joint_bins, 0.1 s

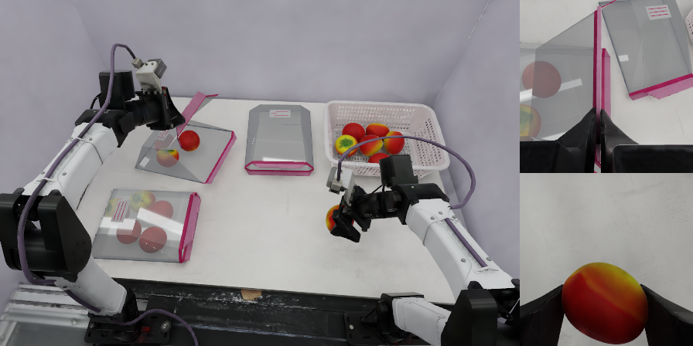R joints 3 66 44 -44 -42 -57, 231 -199 120, 26 69 -68, 93 -36 0, 68. L joints -3 95 84 -21 24 -6, 465 202 242, 74 -45 -50, -34 -89 31, 3. Camera -129 -27 838, 57 3 -82, 1 -100 -3

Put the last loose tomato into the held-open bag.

129 129 129 130 129 130 97 128 128 128 128 128 128 0
